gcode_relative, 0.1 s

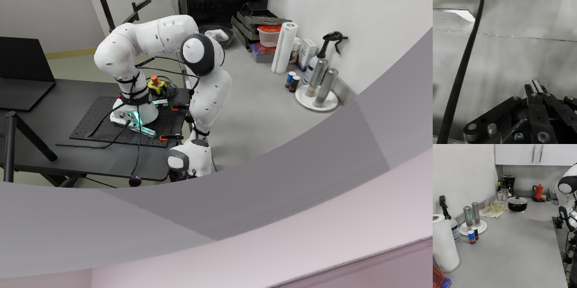R 333 -425 -109, 4 -58 -82, 93 31 -18, 0. Camera 440 -747 795, -7 63 -77, 99 11 0

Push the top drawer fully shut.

G91 G1 X-5.9 Y13.8 Z7.6 A2.6 B1.3 C-0.4 S40.2
